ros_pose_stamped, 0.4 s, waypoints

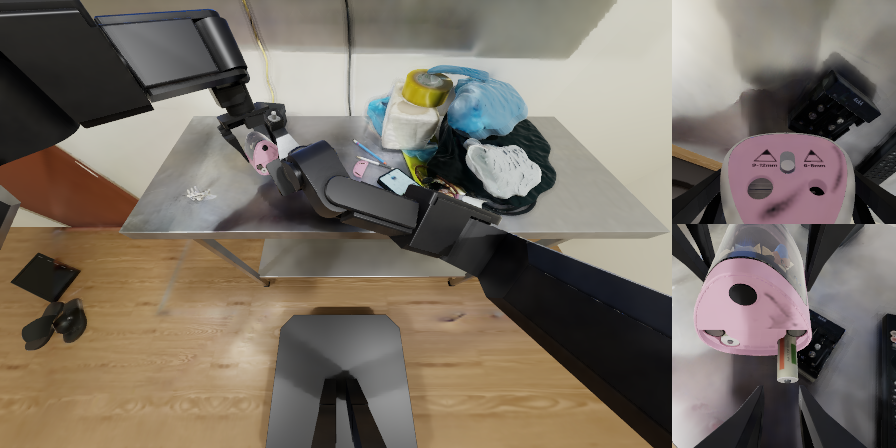R 545 136 104, 60 46 -66, 60 -80 -1, 23. L 615 210 107, -21 -16 -96, 61 -80 0, 76. Base. Camera 220 25 423, 50 0 -87, 0 -100 0
right_pose: {position: {x: 0.5451, y: 0.1359, z: 0.1040}, orientation: {x: -0.864, y: -0.288, z: -0.390, w: 0.134}}
right_gripper: {position: 0.0230}
left_pose: {position: {x: 0.6147, y: 0.2103, z: 0.1075}, orientation: {x: 0.939, y: 0.317, z: -0.127, w: 0.042}}
left_gripper: {position: 0.0762}
base: {forward: 0.0000, left: 0.0000, turn_left: 0.000}

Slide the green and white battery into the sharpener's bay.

right_pose: {position: {x: 0.5422, y: 0.1347, z: 0.1088}, orientation: {x: -0.858, y: -0.286, z: -0.402, w: 0.140}}
right_gripper: {position: 0.0000}
left_pose: {position: {x: 0.6135, y: 0.2112, z: 0.1054}, orientation: {x: 0.939, y: 0.317, z: -0.128, w: 0.041}}
left_gripper: {position: 0.0555}
